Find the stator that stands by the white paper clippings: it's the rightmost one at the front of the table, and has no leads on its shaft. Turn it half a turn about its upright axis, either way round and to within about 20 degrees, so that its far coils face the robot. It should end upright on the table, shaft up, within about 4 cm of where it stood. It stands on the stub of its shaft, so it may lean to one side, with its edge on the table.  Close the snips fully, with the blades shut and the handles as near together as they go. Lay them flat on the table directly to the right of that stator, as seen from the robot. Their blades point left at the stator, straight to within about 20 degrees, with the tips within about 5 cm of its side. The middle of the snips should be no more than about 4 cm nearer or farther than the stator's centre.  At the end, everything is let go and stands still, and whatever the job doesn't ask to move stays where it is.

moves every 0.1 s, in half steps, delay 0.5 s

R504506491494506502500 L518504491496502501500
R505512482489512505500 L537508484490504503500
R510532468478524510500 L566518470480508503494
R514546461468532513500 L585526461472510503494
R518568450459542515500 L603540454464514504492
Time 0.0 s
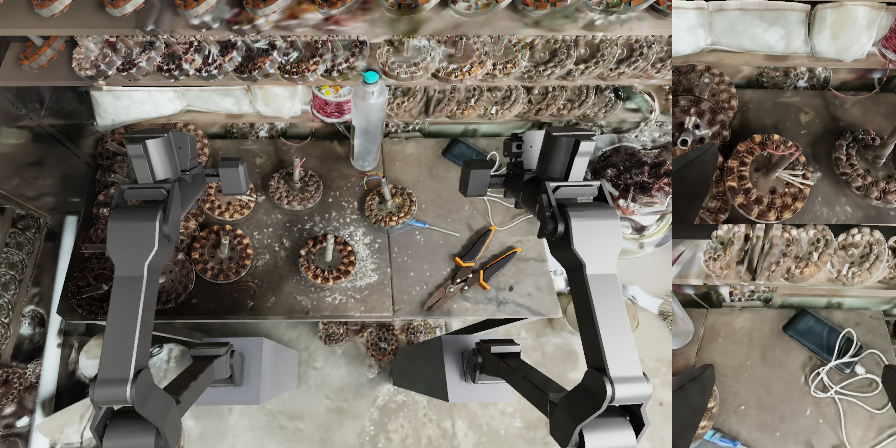C568 R576650339502565576600497499086 L441647341500565576600499501087

R520578445455548516500 L611548449460516505500
R520594443449552520500 L614558447456518506490
R520602443447554520500 L614564447454520506500
R516606446447552520500 L609566450456518506491
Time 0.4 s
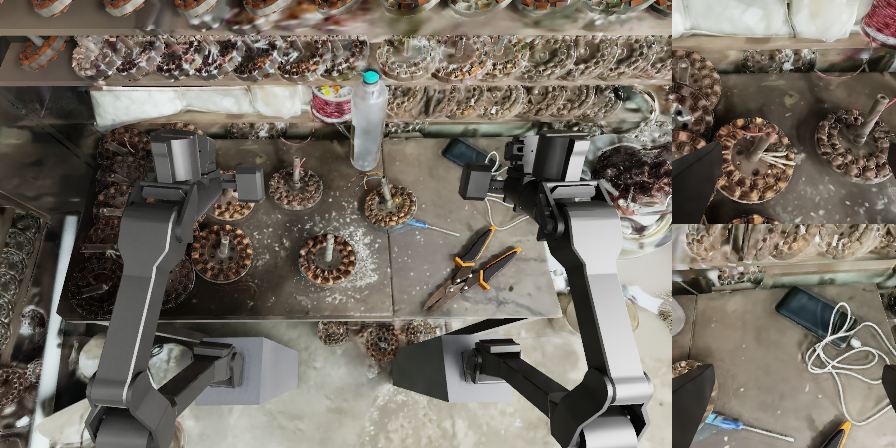C568 R578654334508573568599500488086 L451649337502572569600500497080

R515606448449550520500 L603566452458518507500
R513596455457544518500 L588560458462516506492
R510586460462540514500 L575556463466514505500
R507562473473528509500 L551540476476510502495
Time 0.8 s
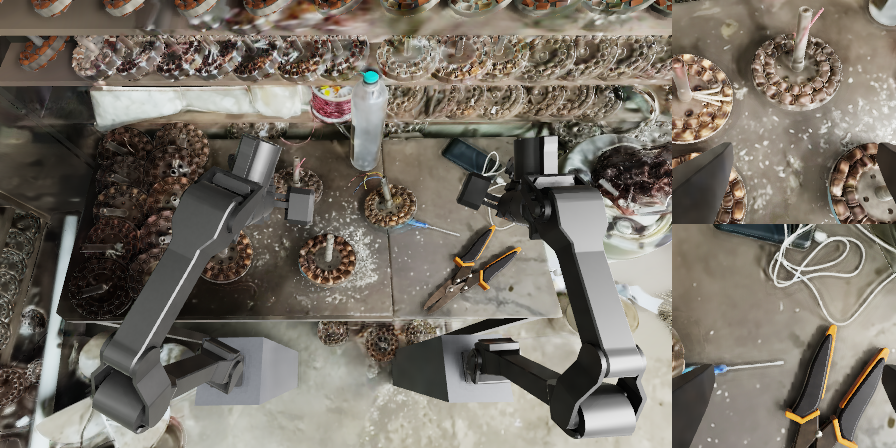C568 R581670322517591537589501455086 L473659327506589546599501485067

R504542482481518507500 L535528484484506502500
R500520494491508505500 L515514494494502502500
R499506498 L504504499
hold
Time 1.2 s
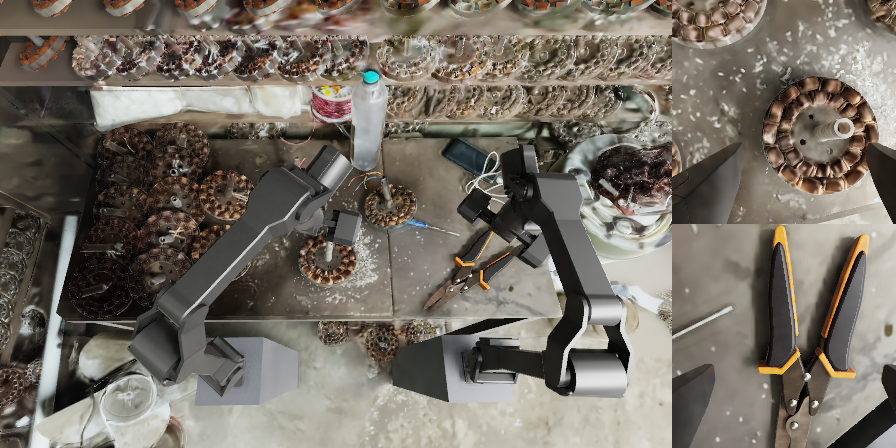C568 R584689312512599500569492429086 L493672318505598518596500473058

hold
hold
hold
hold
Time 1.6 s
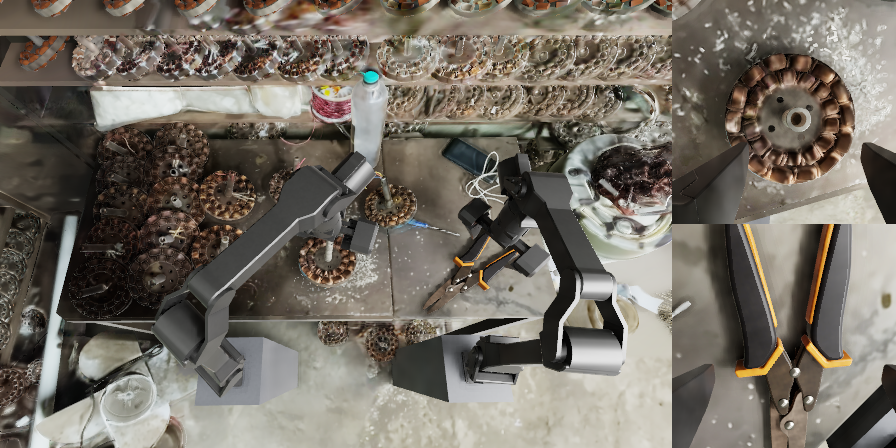C568 R585696309508599487562485423086 L499677315505600509595498470056

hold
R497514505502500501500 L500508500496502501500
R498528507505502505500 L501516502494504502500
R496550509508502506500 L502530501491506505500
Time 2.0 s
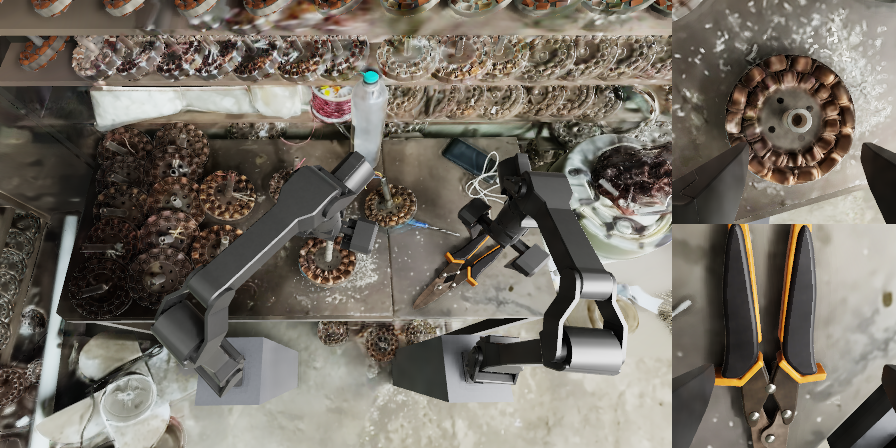C568 R584696309507599487562485423086 L499677315505599509595498470056

R494566510508502506500 L503540503488510508500
R494570508507500504500 L501546504486510508500
R498566507507500504500 L501546504486510508500
R499552502 L500544500489508507494
